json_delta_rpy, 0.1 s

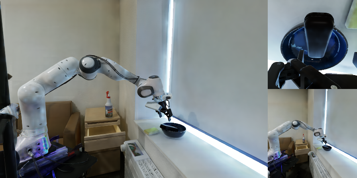R 579 -599 184, 33 -18 -92, 50 86 1, 89. Camera -390 -822 528, 88 45 -12, 45 -89 2

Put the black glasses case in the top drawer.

{"arm": {"position": {"x": -0.4, "y": 0.6, "z": 0.2}, "rotation": {"roll": 0.0, "pitch": -0.3, "yaw": -0.2}, "grip": 1.00}}
